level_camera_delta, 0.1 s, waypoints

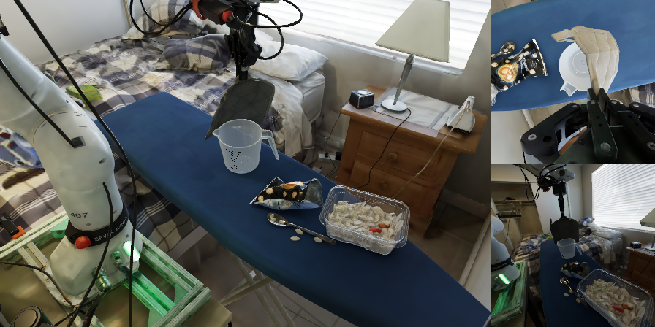R -12 339 776, -2 100 -1, -53 0 84, 9. Camera 624, 0 63 78, 100 1 0

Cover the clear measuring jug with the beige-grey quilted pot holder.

R515523468501499497492
